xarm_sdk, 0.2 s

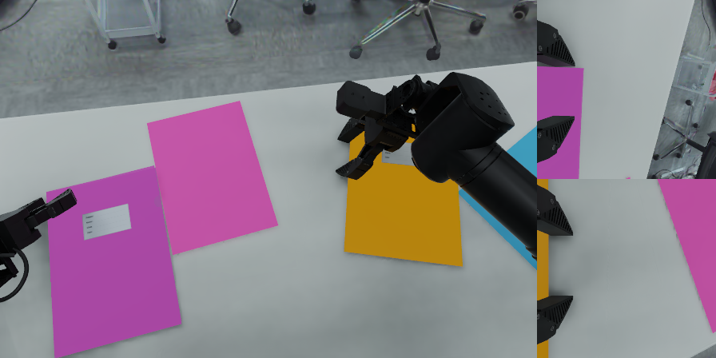R 523 -185 9, 8 36 -93, 97 -23 -1, 72. L 482 399 23, 65 -13 -75, 10 -96 25, 60. Camera 165 12 770, 39 -4 -92, -11 -99 0
right.set_servo_cartesian([522.7, -184.9, 8.8, -179.6, -21.8, 76.3])
right.set_gripper_position(570)
left.set_servo_cartesian([482.0, 398.8, 22.8, 161.3, -38.1, 17.5])
left.set_gripper_position(476)

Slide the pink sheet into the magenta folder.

right.set_servo_cartesian([524.8, -185.1, 9.8, -179.8, -22.0, 76.3])
right.set_gripper_position(559)
left.set_servo_cartesian([483.3, 383.9, 23.9, 161.7, -38.6, 14.8])
left.set_gripper_position(472)
